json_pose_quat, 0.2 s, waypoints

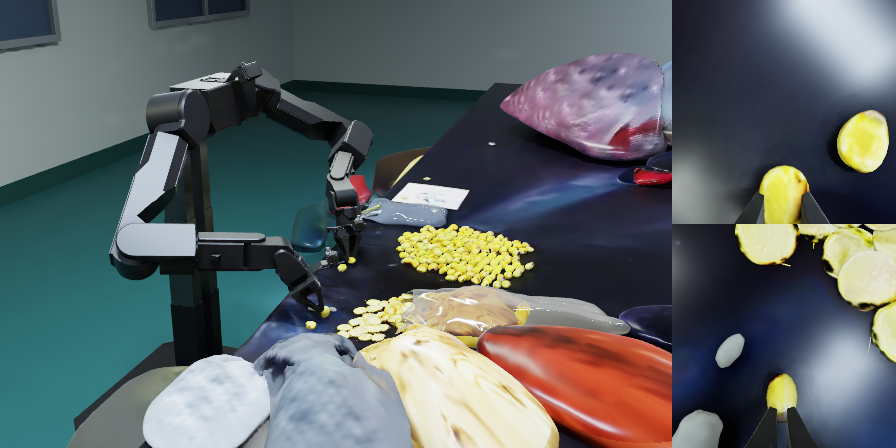R 391 -257 29, 45 27 -85, 52 -85 1, 4. L 356 67 22, 23 -26 -94, -75 -66 0, 15. Camera 951 -1663 790, -32 88 -34, 94 35 0
{"right": {"position": [0.391, -0.257, 0.029], "rotation": [0.071, -0.927, -0.261, -0.262], "gripper": 0.004}, "left": {"position": [0.356, 0.067, 0.022], "rotation": [0.071, 0.896, -0.408, 0.159], "gripper": 0.015}}

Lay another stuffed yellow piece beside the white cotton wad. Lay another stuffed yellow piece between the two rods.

{"right": {"position": [0.387, -0.264, 0.015], "rotation": [0.070, -0.932, -0.255, -0.247], "gripper": 0.002}, "left": {"position": [0.352, 0.061, 0.015], "rotation": [0.070, 0.892, -0.417, 0.157], "gripper": 0.011}}
